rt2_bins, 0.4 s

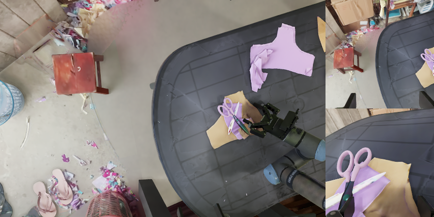R 558 -17 11, 45 70 -55, 71 -65 -25, 88. L 371 361 428, 46 0 -89, 1 -100 1, 88. Camera 635 569 956, -7 -22 -97, 2 -97 22

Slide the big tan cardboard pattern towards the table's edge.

0 121 133 128 128 128 128 0 128 128 128 128 128 128 0
